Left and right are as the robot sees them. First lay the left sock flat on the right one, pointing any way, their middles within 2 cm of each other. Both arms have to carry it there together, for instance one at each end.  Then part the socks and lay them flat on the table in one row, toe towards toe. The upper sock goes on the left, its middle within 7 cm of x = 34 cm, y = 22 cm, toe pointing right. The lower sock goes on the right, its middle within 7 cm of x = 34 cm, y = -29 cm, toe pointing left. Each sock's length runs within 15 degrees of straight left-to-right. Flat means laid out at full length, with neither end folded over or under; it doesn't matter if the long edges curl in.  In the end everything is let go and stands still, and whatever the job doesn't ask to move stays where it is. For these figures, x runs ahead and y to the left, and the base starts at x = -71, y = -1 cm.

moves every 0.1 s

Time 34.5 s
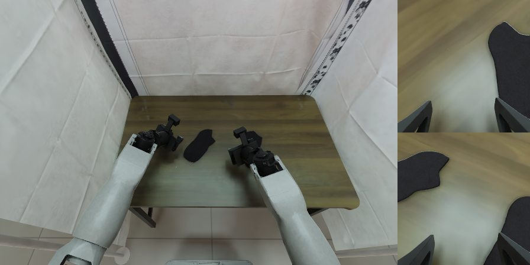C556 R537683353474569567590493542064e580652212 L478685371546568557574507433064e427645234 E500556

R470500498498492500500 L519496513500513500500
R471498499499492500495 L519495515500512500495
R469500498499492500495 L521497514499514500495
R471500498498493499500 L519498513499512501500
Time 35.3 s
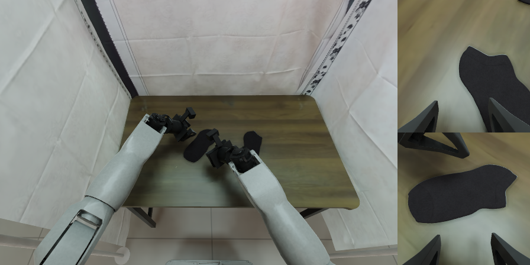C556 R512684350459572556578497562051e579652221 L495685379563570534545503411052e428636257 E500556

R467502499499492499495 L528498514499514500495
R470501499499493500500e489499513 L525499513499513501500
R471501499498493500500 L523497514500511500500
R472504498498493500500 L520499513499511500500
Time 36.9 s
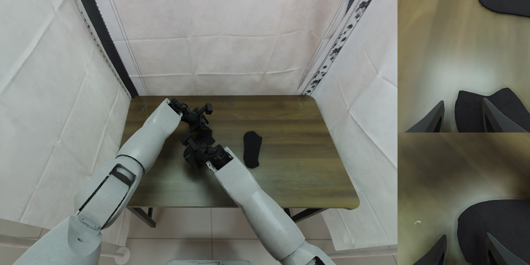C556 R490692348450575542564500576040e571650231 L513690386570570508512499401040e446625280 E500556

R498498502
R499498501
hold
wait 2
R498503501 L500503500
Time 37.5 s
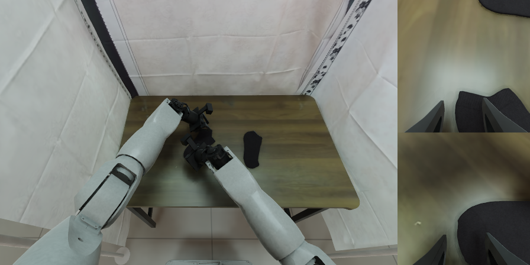C556 R489691348450575543564500577040e571650231 L513691386570571508512500401040e447625280 E500556

R497505501 L500506501500501500500
R497506501 L499506500
R498506501500501501500 L500506501499501500500
R498507501 L500506501
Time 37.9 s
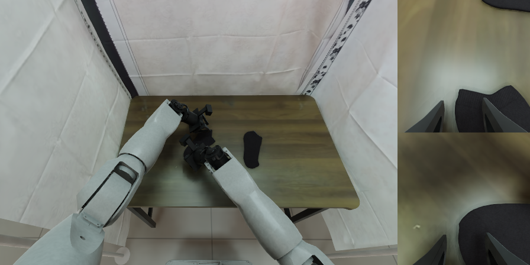C556 R488693349449575543564499577040e570650231 L512693386571571507511499401040e448624281 E500556

R497507500 L500505502
R499508499 L500505501
R501508500 L500507500
R501508499 L500507500
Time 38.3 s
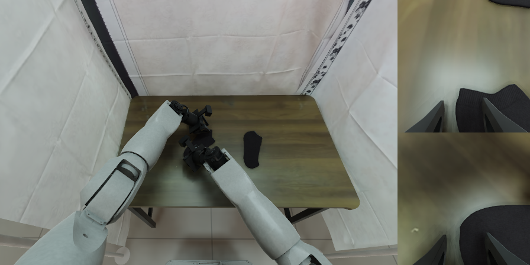C556 R487695349449574543564500577040e569650231 L512695386571570506510498401040e450624282 E500556

R501508499 L501508499
R501508499e493501496 L501507500
R501508499e493501496 L501506501
R500509498 L500507501
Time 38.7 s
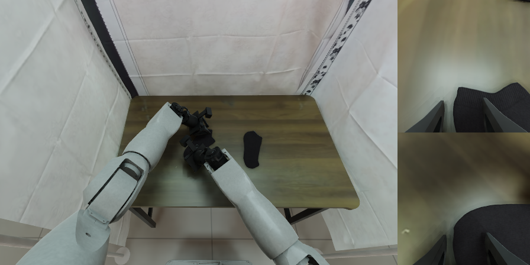C556 R488697350449574544565499576040e567650231 L513698386571570506510498401040e452623283 E500556

R499511497 L500508501
R500511497 L500509500
R500510497 L499509500
R501512495 L499511500
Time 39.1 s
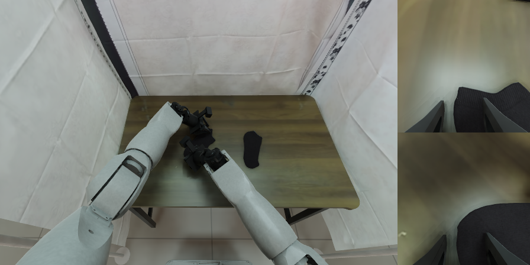C556 R487698351449573545565498576040e567650231 L513698388572570506509499400040e453622285 E500556

R500500500500500500500 L500500500500500500500
R500500500 L500500500
R500502499 L498503499
R500503497 L498504499
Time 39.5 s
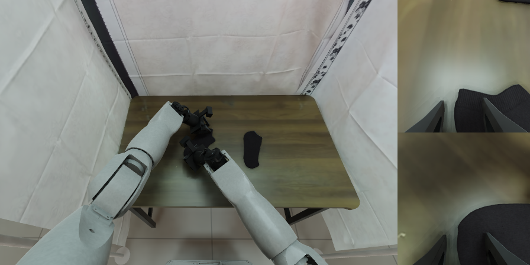C556 R487698351449573546565498576040e567650231 L514698388572569506509500400040e454622285 E500556

R500504497 L497505499
R500506497 L497505499
R501505498499500500460 L498505499500500500460
R501504498499500500460 L498504499500500500460
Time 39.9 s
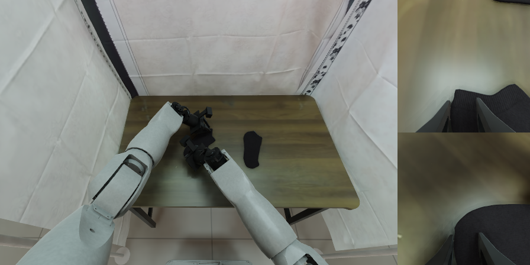C556 R487698352449573546565497576018e567650231 L514698388573569506508500400018e454621285 E500556

R499504496499500500474 L497504502500498501473
R502504498499500500491 L498506497499500501491
R501504497499500500491 L497506497499500501492
R502504498499500500491 L497505497499500501492
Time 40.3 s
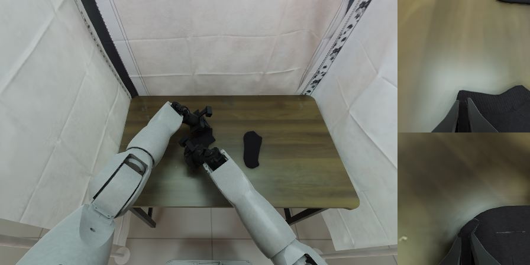C556 R486698352448572546564498577009e567650231 L514698389573568507509501400009e454622285 E500556

R503487497 L499488498
R503470495 L501471500499499501492
R512457494500495499491 L506457502501495499492
R518451496501491499491 L505451507502491499492
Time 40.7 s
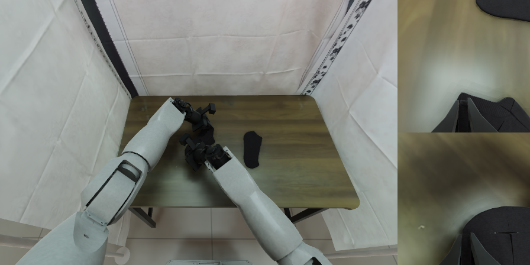C556 R489689348447574541561499579009e572650231 L516689386570571507512497401009e450625281 E500556

R531464497500488498491 L508459508503488498492
R536473498501487499491 L512470507503487498492
R533482498501489498491e541491512 L512479504502489498492
R534488498501489498491e538490511 L514484503502489498492
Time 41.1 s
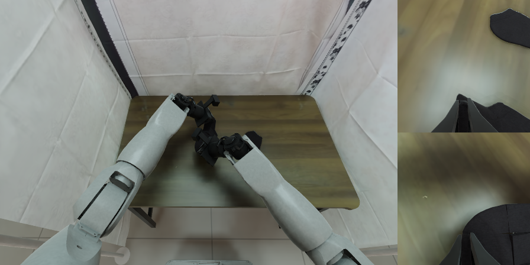C556 R501679346443576532548499588009e589647237 L519680388567571520529499404009e446629276 E500556

R530492497500489498491 L513489502501489498492
R526492497500489498491 L512491502501490498492
R521492501501493499491 L511490503502493498492
R515493502501494500491 L509490504502494498492
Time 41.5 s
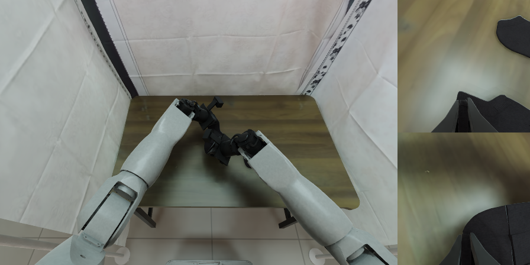C556 R511679344442578524537499593009e600643239 L522681387564572527540498409009e448633271 E500556

R511495499501494500491 L507489505501495498492
R510495499501494500491 L507490504501495498492
R510495501501496500491 L507491503502496498492
R509495502500497500491 L506491504502496498492
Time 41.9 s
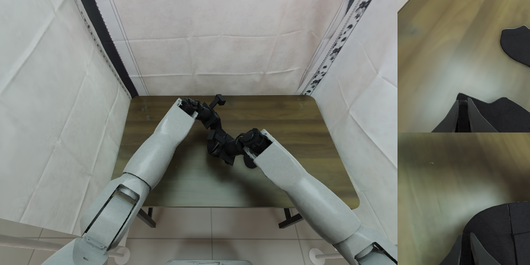C556 R515679343441578521531499595009e604641240 L524679388563571532546499411009e449634270 E500556

R507495500500496500491 L504493503501497498492
R506495501501496500491 L504492504501497498492
R507495501501496500491e504498501 L504491505501496498492
R505495501e501500500 L504491505502497498492
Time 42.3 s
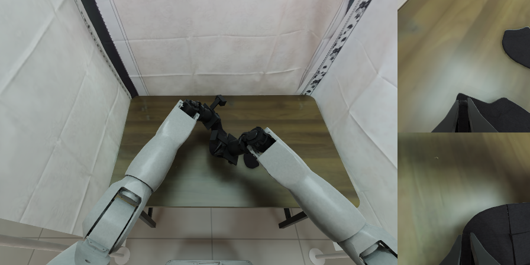C556 R517678343440578517527499596009e607640241 L524679387561571534549499413009e450635268 E500556

R502496502 L504491504
R500497502 L502492504
R499498501 L501492504
R499497501 L500492505
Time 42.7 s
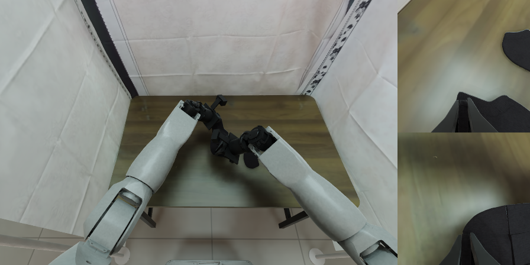C556 R518677343440578517527499596009e607640241 L525679388562571535550499413009e451635268 E500556

R499497501 L500494504
R499497501 L501496502
R499498501 L500498501
hold
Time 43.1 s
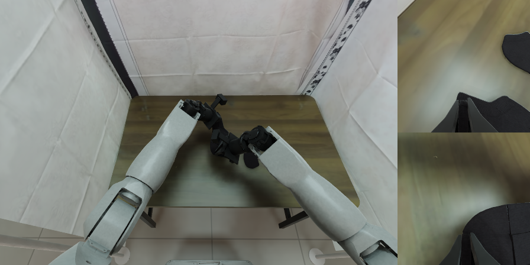C556 R518677343440578517526499596009e607640241 L525678388562570535550499414009e451635268 E500556

hold
hold
hold
R514500499499494499491 L506500500500495500492
R528500497498488498491 L511500500500489500492
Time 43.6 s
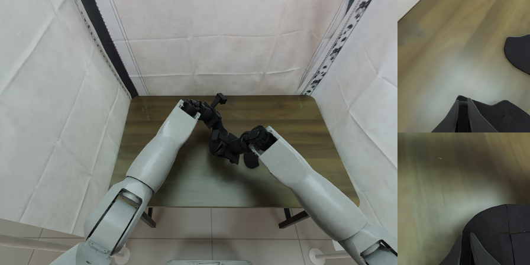C556 R519677342438577514520499598009e608639242 L525677389560570538554499416009e452636267 E500556

R542500500498487496491 L517500498500486500492
R546502501499487496491 L521501497500487500492
R535502500499490497491 L518501496499490500492
R534503500499490497491 L517501496499490500492
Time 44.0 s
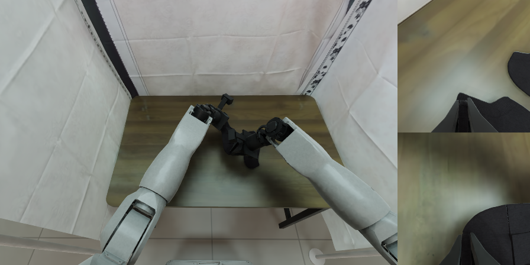C556 R534677342441580503504499600009e619632246 L531678388553570548568499427009e462639261 E500556

R536501501500488497491 L518500496500489500492
R536501502500489497491 L517500497500489500492
R541500504500489497491 L519501496500489500492
R541501503500488497491 L520501495499488500492
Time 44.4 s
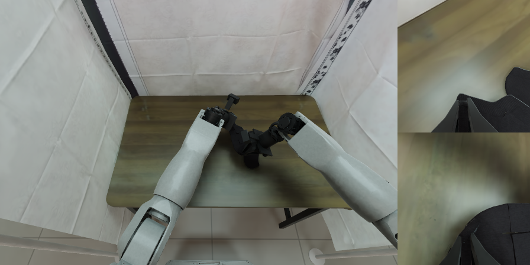C556 R547677342443582493486499599009e625626249 L537677388544570556579499439009e473641257 E500556

R538502502500489497491 L519501495499488500492
R539501503500489497491 L520500494500488500492e528501488
R540501504500488497491 L520500493500487500492e527499488
R536500505500489497491 L518501493499489500492
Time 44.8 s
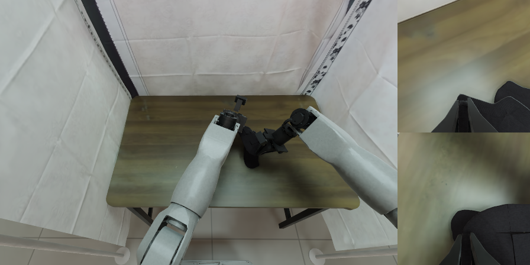C556 R561677343448584484470499595009e630621251 L544677387533570563589499454009e484641252 E500556

R536499506501489497491 L517501493499488500492
R523500502500493498491e509488507 L512500494499493500492e512499495
R512501500e507492504 L508501495e494501502
R503500500e503496502 L500504498e483503506
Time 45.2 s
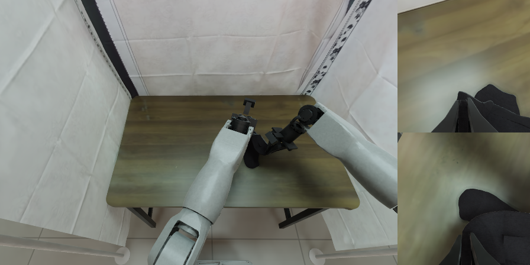C556 R570677343452586480462500592009e633618254 L551677383530571564592497461009e490641249 E500556

R515499503500494499491 L493502503501493502492
R519500503500492499491 L504500499501492501492
R517500503500496498491e506491506 L510499496500495500492e503499500
R510501502e506493502 L508500496e489501506
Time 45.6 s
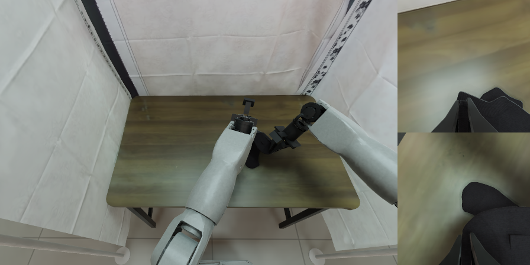C556 R574677344455586477455501589009e633616255 L552677382524571566595497468009e492640249 E500556

R503500500e503496501 L498503499e482502508
R513499503501495500491 L493501503501494503492
R512499503501495500491e503494505 L501499500500495501492e500499502
R509499502e502495504 L508499497e496499504
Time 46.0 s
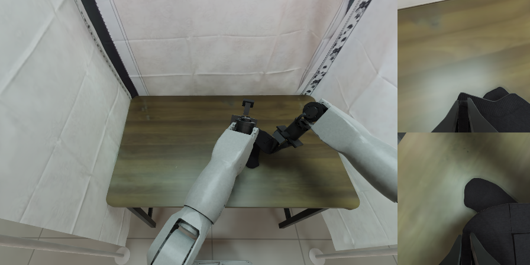C556 R576677345455586476451499587009e634614256 L551678382520572567596498473009e489640250 E500556

R519500502500495498491 L512499495500496500492
R514510502500495499491 L501509500501495501492
R507519503 L501519499
R499526497e499498504 L498525496e481503506
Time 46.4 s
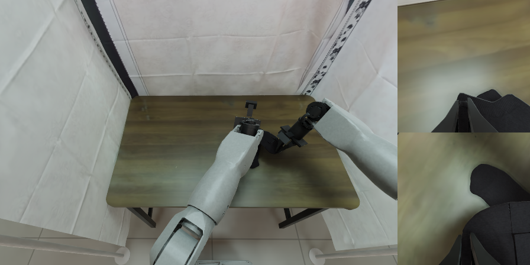C556 R581681346458587474448500585009e635613257 L554680382518570569597497477009e490640250 E500556

R492527494e499499503 L492528494e473505507
R489523492 L483529493
R488517496 L476522498
R492512497 L489513496
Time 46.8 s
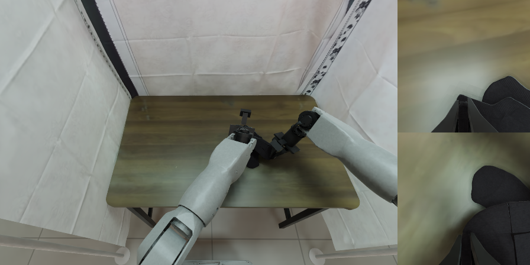C556 R577688344457587475447499585009e633614258 L548689380517571568597499477009e482642251 E500556

R495513495 L495512495e484502503
R496517493 L496515494e483502504
R497514495 L495513496
R497511496e500499502 L489509502
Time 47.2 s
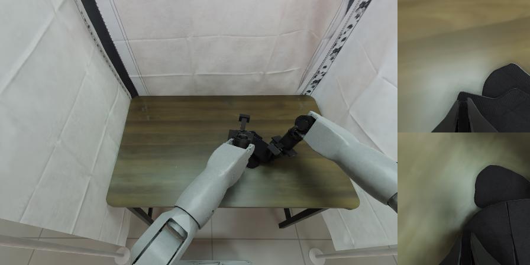C556 R576693342458587474447500585009e632616257 L548694377518571568597498477009e478643251 E500556

R497509498e500498503 L495507501
R500505499500500500531 L500505500500501500532e493499505
R500499504501501500531 L500503500500501501532e494499505
R500497504501501500526 L499500501500501501526
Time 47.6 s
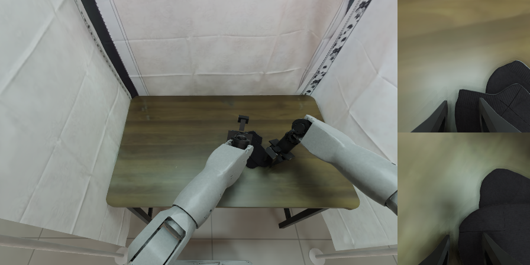C556 R575696340458587473447501585036e632616258 L548696377518571568597498477036e476643252 E500556

R500498502500501500506 L499499502500500501507
R500499502
R500499502
hold
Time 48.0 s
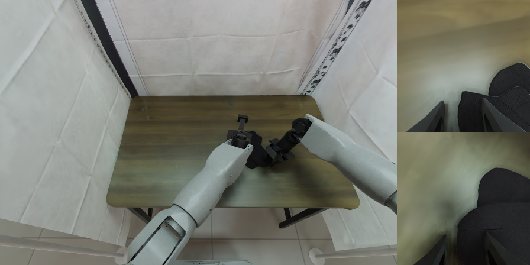C556 R575696341458587473447501585039e632615258 L547696378517571568597499477039e476643252 E500556

R500490501 L500491500
R500481500 L501481499
R500484501 L501484500
R501492502 L500494500e494500502
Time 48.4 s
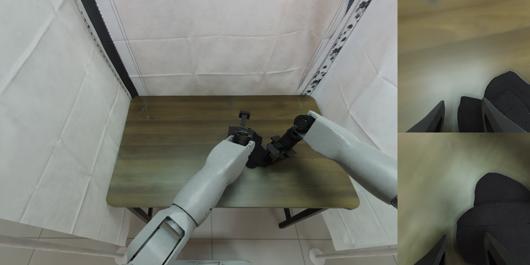C556 R575691342458587474447500585039e634614258 L548689378517571569597499477039e476643252 E500556

L499503498e494500502
R500501498 L498503499
R499502498 L498502500
R499502498
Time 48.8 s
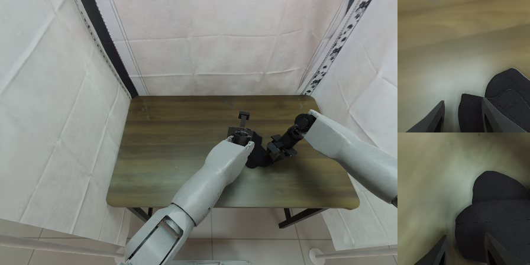C556 R575690342458587474448500585039e634614258 L547690378517571568597499477039e475643253 E500556

R499502498
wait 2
L500508498500501500500
L501516497501502499500
L500520497
L498519499500501501500
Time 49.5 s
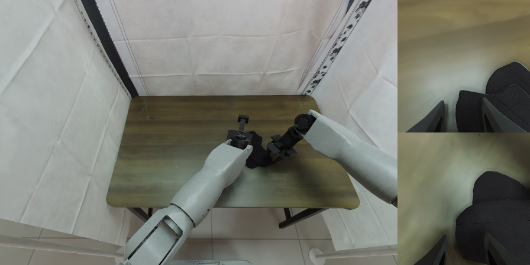C556 R575690342458587474448500585039e634614258 L547696377519571568597498475039e474643253 E500556

L499515500e495498506
L501514499e495498506
L499510499499501500461
L497507499499501500461
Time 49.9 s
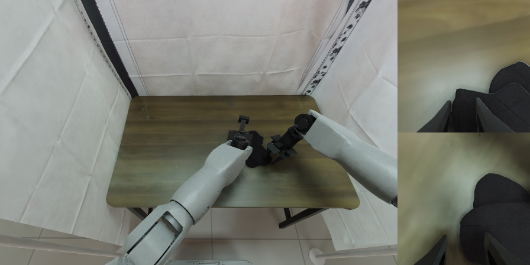C556 R575690342458587474448500585039e634614258 L548697379520569570597498475018e473642255 E500556

L496507497499500501474
L497507497498500501492
L498506496498500501492
L499506496499500501492
L487497496499497500492
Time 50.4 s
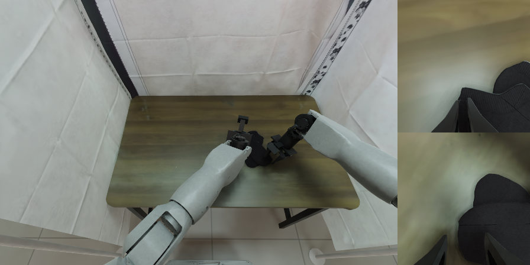C556 R575690342458587474448500585039e634614258 L548697378519569569597498475009e472642255 E500556

L474487495499493500492
Re503495502 L476489496499494500492
R498499500500503501500e505495500 L473493500501493500492
R497497501500507501500 L471495499502492499492
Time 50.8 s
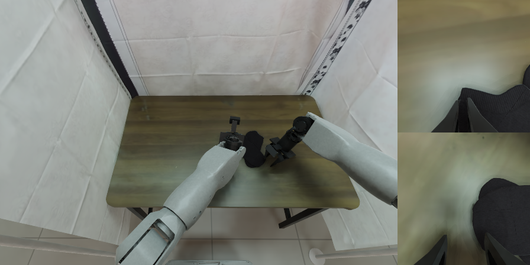C556 R574691340457587474450501586039e634613258 L537696377512571569599500484009e469644250 E500556

R499494503500508502500 L468492501503491499492
R497496501500509502500 L466497498502491499492
R495500498499510502500 L463498498501489499492
R493501495499511502500 L462497498501488499492
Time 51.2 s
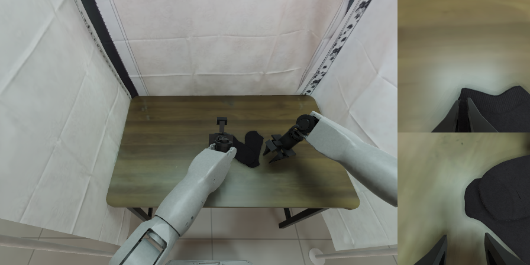C556 R572689342452585480462500592039e636613255 L522696375502571570600500498009e465647245 E500556

R493501495499511502500 L464495498502489499492
R494499497499512502500 L465495497503489499492
R495499498499512502500 L463496497502489499492
R497500498500508501500 L477497499501493499492
